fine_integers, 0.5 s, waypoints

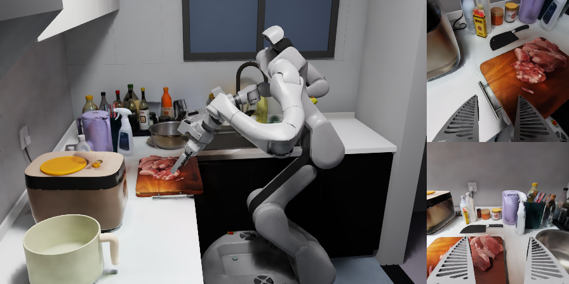R 362 -267 244, 94 0 -35, -1 -100 -2, 119. L 437 129 148, 48 -31 -82, -52 -85 3, 80. Base. Camera 474 1771 855, -10 -93 -34, -99 11 0
36221,-26664,24420,-25663,271,-17900,11904,43698,12944,14760,27310,-7536,8426,7976,0,0,0

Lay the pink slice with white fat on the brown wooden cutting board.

36220,-26670,24430,-25663,270,-17904,11904,51107,2483,12027,28518,-9267,4823,6421,7,0,-11
